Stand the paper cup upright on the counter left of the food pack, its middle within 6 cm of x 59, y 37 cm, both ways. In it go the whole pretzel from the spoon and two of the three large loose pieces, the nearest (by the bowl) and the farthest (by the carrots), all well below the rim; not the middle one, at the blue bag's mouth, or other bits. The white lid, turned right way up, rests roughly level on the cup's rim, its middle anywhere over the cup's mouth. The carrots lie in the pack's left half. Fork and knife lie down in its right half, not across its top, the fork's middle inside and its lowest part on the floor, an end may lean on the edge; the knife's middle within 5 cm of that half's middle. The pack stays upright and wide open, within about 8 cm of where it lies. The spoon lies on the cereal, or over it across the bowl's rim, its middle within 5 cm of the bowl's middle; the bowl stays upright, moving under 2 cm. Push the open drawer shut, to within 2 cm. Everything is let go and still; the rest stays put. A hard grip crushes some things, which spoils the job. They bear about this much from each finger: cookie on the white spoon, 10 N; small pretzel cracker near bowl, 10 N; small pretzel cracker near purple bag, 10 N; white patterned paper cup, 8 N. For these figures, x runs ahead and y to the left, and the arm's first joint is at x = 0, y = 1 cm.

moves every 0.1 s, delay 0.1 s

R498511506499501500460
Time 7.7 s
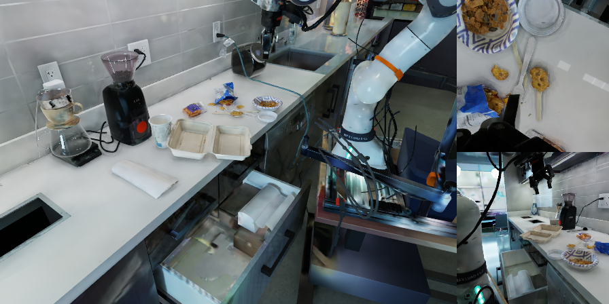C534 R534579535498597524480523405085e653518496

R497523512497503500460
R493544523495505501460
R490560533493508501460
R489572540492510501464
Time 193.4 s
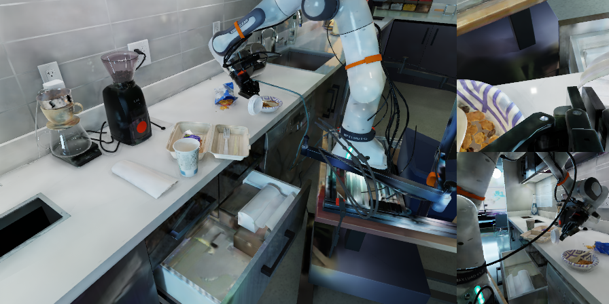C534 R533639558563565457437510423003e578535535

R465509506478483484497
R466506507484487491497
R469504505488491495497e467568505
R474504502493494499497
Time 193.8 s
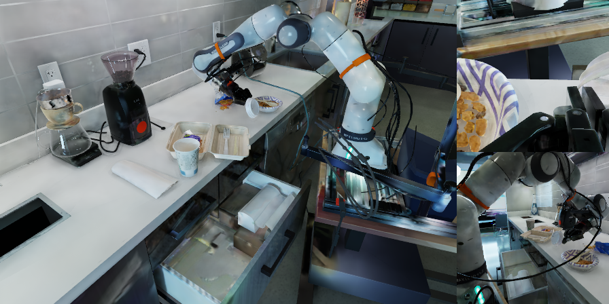C534 R528644560580541457451504413003e562559543

R478506500496495502497
R481508497498496503497
R484508495498497503497
R487508494498497503497
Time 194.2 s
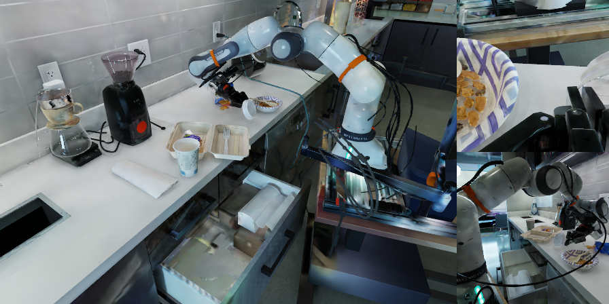C534 R525648561582538457453502412003e558570544

R488508494498497503497
R489504494498497503497
R489501493499497503497
R489498493499497503527
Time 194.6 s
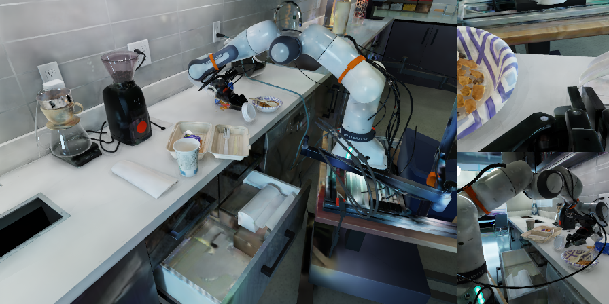C534 R525651562582537457453502412003e557573545

R489497493499497503527
R489497493499497503524
R489497493499497503515
R491496493499498503506
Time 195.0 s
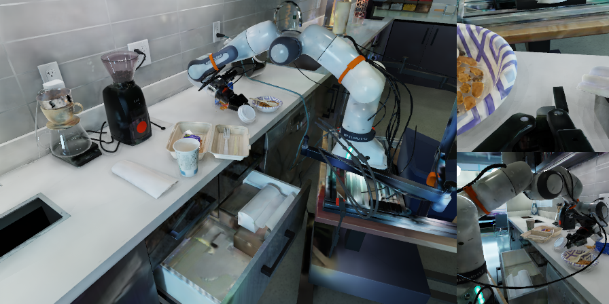C534 R524651561582538457453501411027e557574544

R493497494
R497498496
hold
hold
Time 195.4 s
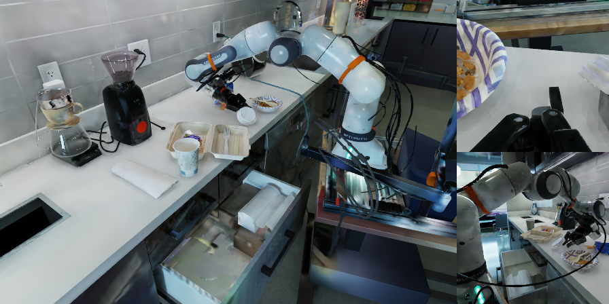C534 R522650560583539460456500410030e556574542

hold
hold
hold
hold
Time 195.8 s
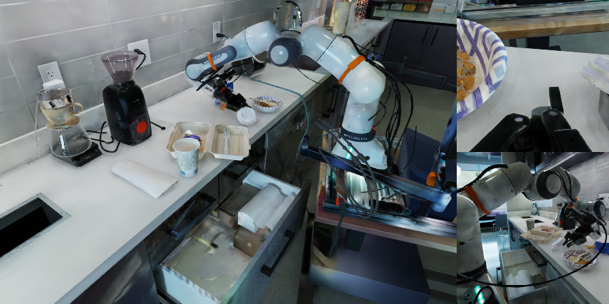C534 R522650560582540459455500411030e556574542

hold
hold
hold
hold
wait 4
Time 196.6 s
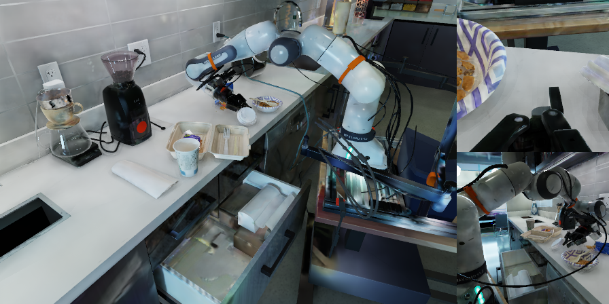C534 R522650560582539458455499411030e556574543

hold
hold
hold
hold
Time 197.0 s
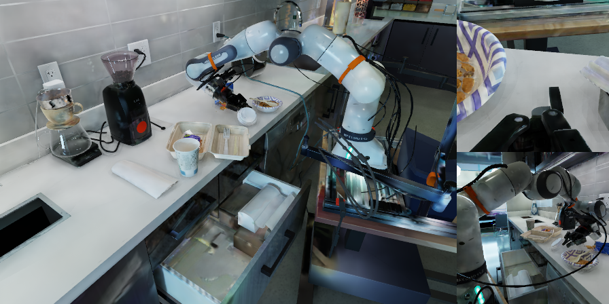C534 R522650560582539458455499411030e556573543

hold
hold
R499502501
R499502501
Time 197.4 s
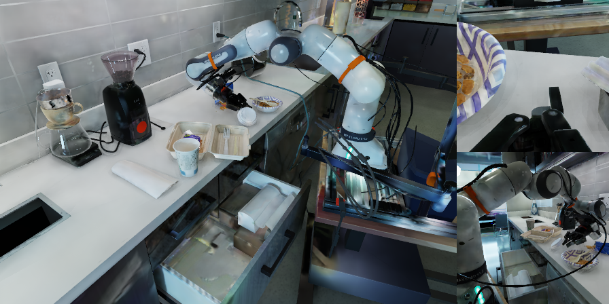C534 R522650560582539458455499411030e556573543

R492502504504499507500
R486503508507499514500
R480501511511500522500
R478496512514500526500
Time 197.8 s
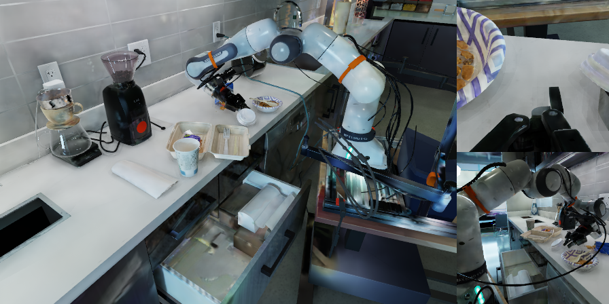C534 R519652561578547460455499411030e557569542

R484479509516500530500
R492465505517499532500
R503460490518499535540
R513461477519499538540
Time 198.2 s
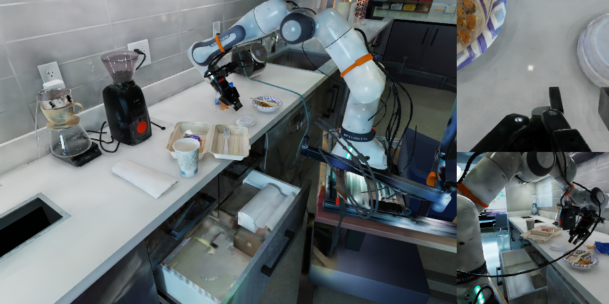C534 R509648566558575469454499411031e567549537

R526478458519499536540
R545500451512499522540
R567533434510499518534
R569557434509499517525
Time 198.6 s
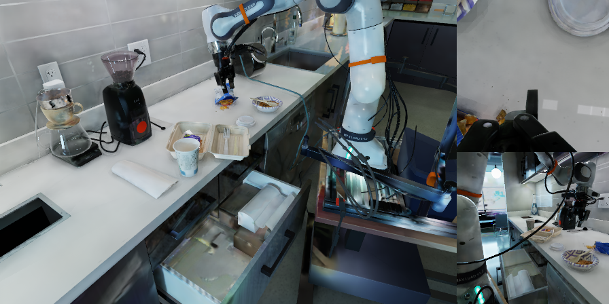C534 R500629563520597488454499411065e589524525

R559558440511499520515
R553553452508499513506
R538542468505498509500
R518525487504498506500
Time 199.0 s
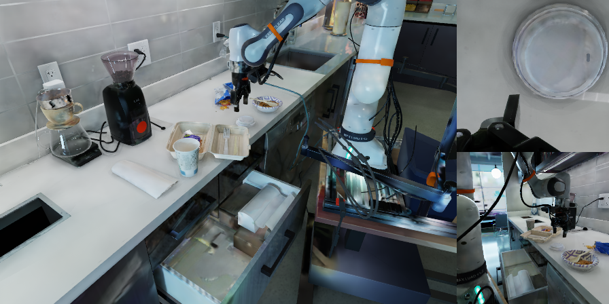C534 R514645545504600497454499411085e606515515

R502515500503498504500
R495506505502498502500
R492501506
R491499506
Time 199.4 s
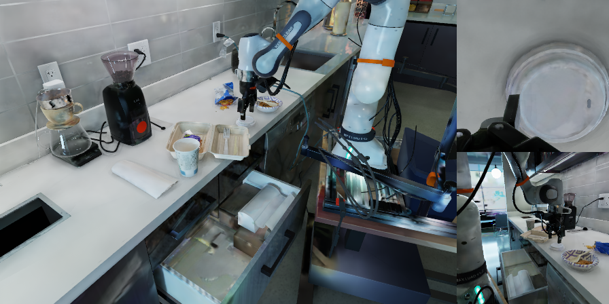C534 R519651542500600498453499411085e609515514

R491499506
R491499506
R492499505
R493500504
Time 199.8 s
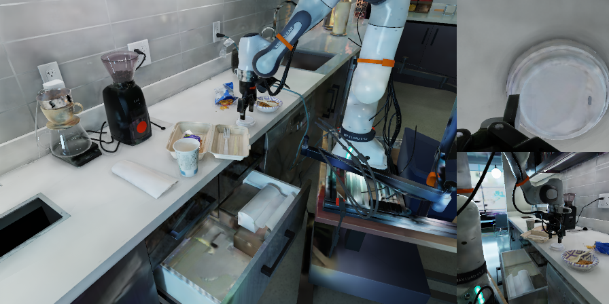C534 R518651543500600499454499411085e608515514

R494500503
R496502502
R498502501
hold
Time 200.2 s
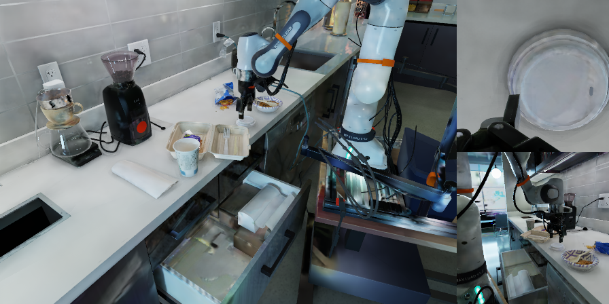C534 R516650544499600500455500411085e608515514

hold
hold
hold
hold
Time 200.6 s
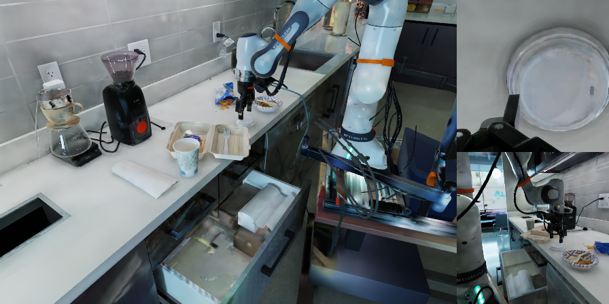C534 R516651544500600500455500411085e607515515

hold
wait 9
R503501502
R505503506
R506504507
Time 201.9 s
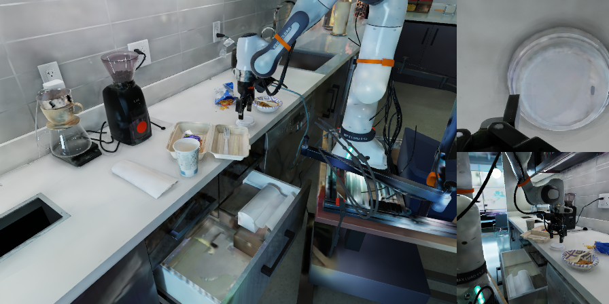C534 R516651544500600500455500411085e607515515

R507505507
R506505504
R505505502
R503510500
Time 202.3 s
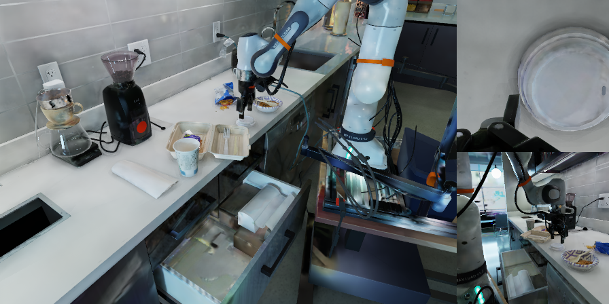C534 R517651546500600500455500411085e607515515

R503515500
R502518501
R499519501
R498518502
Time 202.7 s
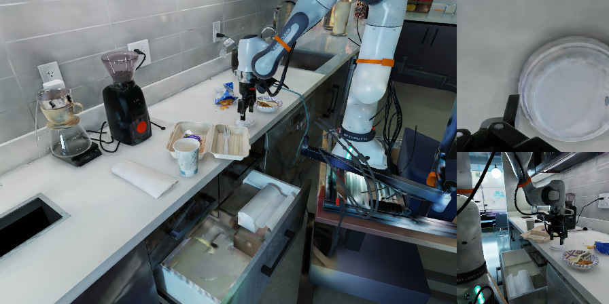C534 R519653546501600499455500410085e606515515

R497517502
R497513502
R497510503
R497507503
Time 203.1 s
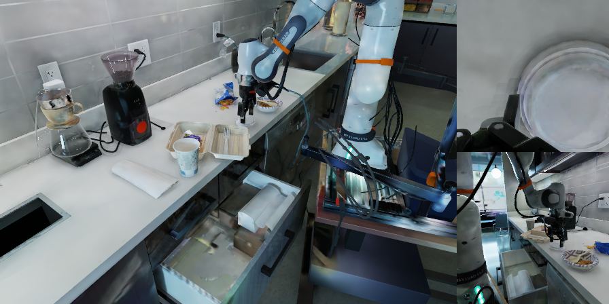C534 R519657546501600499455500410085e604516516

R497506503
R497506503500501502460
R497506503500501502460
R498505502500500502460
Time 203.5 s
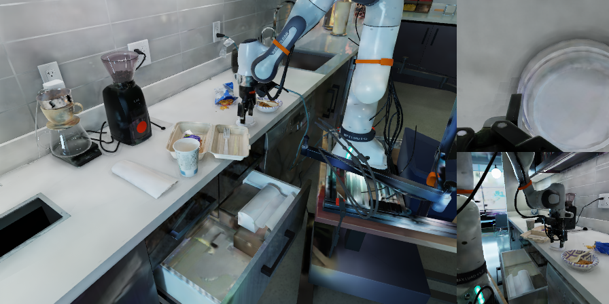C534 R518657546500600500455500411078e604516516

R499505500500500501460
R500505499500500500460
R501505498500500500460
R501505498
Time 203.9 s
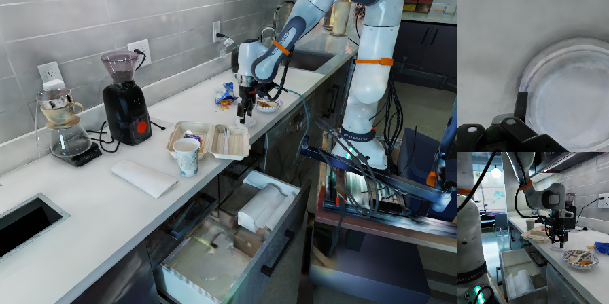C534 R518657547499600500455500411074e604516516

R501505498
R501505498
R501505498
R502505498
R502505498
R502505498
R502505498
R502505498
R502505498
R502505498
R502505498
R502491498
R502478498
R495461486
R489445474
R478442453
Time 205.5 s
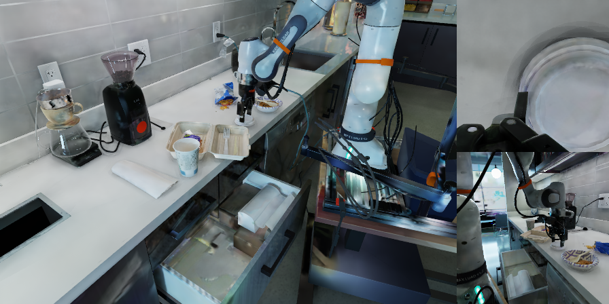C534 R516654546498600500456500410074e605516515

R470447436
R465456424499502498490
R462464420499503497490
R461468421498503497490
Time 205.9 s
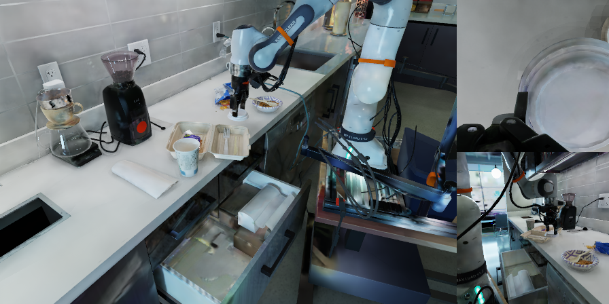C534 R507640530497600501457500410074e610514511

R459470424499503497490
R458472425499503497490
R457474425499503496490
R456474426499503496490
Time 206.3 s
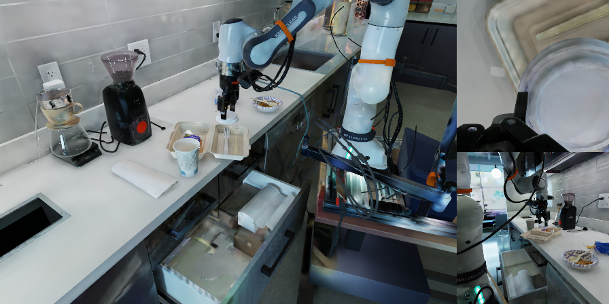C534 R496632507496600500457498410074e606515508

R455474427500503496490
R454474428501503496490
R454474428501502496490
R454474428502502496490
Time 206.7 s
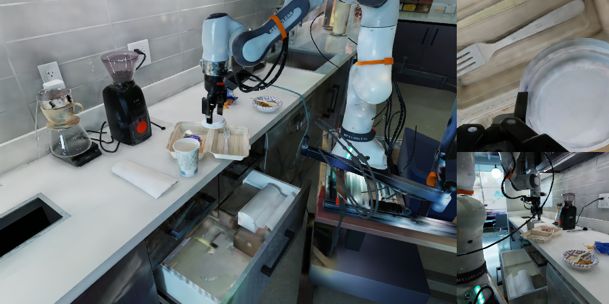C534 R483624485496600498457497410074e597518506

R454474428502503496490
R457478433502503496490
R460481438502503496490
R468495453502503497490
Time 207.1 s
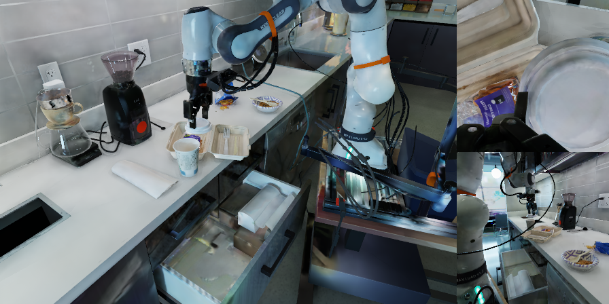C534 R471618464497600498457497410074e585524503

R475506465502503497490
R485512480502503497490
R492513490502503497490
R497506495502503497490
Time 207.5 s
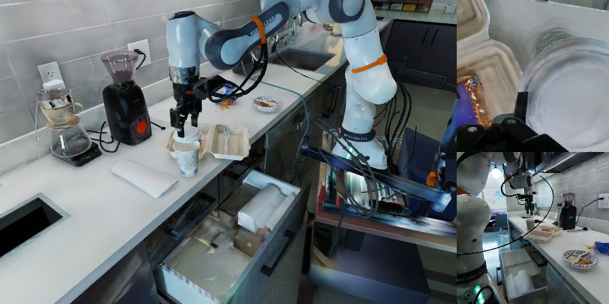C534 R464621454498600498457497410074e576531500

R499498496502502498490
R500493496502502499490
R501491496502502499490
R502492497503502499490
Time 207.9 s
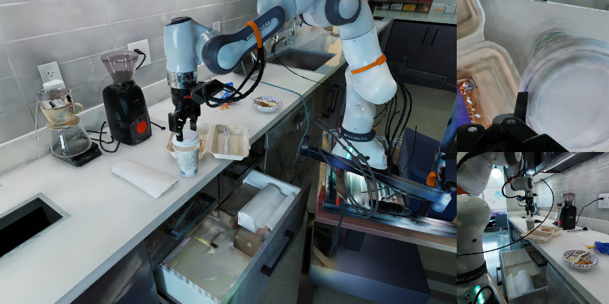C534 R463623454499600498457497410074e574532499

R502492497503502499490
R503494497502502499490
R502496497
R501498499
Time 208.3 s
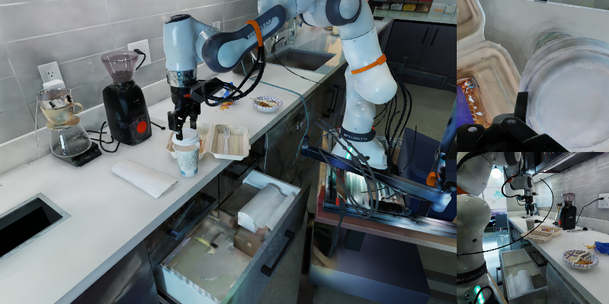C534 R464621453499600499455499411074e574532499

hold
hold
R499502501
hold
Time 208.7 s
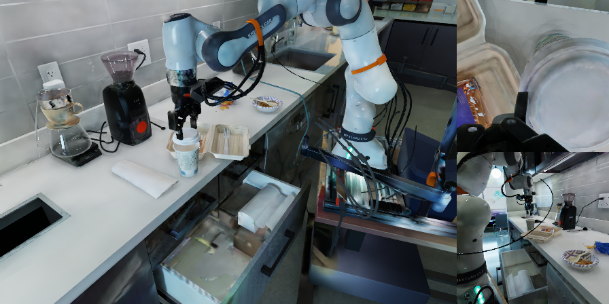C534 R464621453499600500455499411074e574532499

hold
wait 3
R499503500
R498507500
R497510501
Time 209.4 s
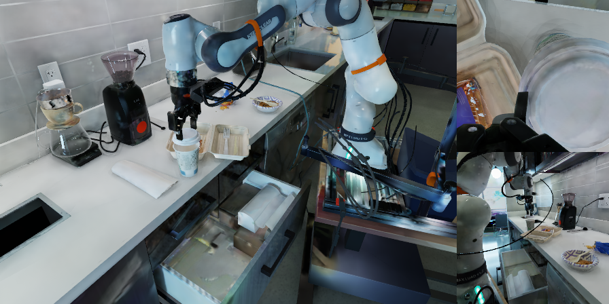C534 R464621453500600500455499411074e573533499

R496509500
R496509500
R495509499
R495509499
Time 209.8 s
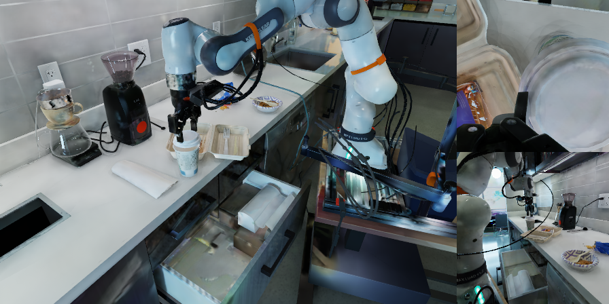C534 R464624454501600500455501411073e573534498

R495509498
R495507498
R495504498
R496502498
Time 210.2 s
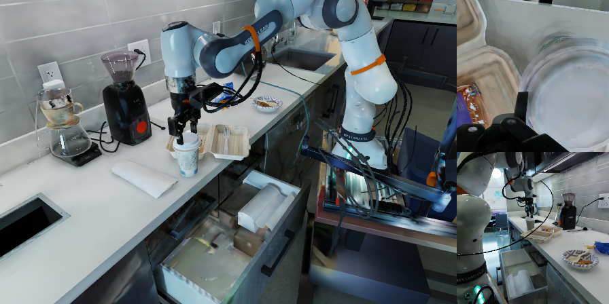C534 R464626454501600500455501411073e572534498

R496501498
R496501498
R496501499
R497502499
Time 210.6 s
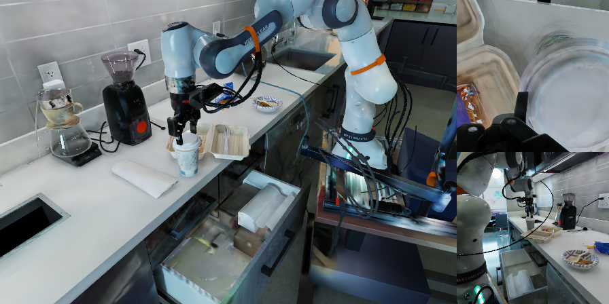C534 R463626453501600500455500411073e572534498

R499502500
R501502500
R502502501
R502501501
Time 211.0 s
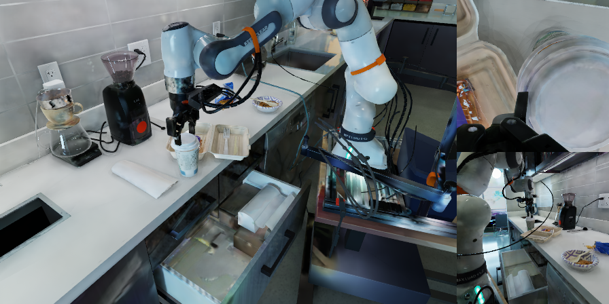C534 R462626453499600499455499411073e572534498

R502500501
R502499501
R502499501
R502499501
R502498501
R501498501
R501498501
R501498501
R501498501
R501499501
